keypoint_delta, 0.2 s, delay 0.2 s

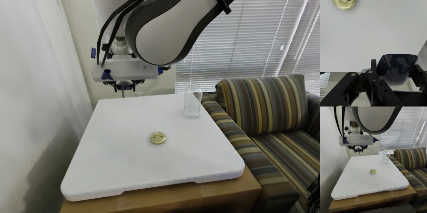R -118 198 464, -15 87 47, -98 -6 -20, 53. Camera 436, -1 50 86, 100 2 0

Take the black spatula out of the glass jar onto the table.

R482581475444475524523483530
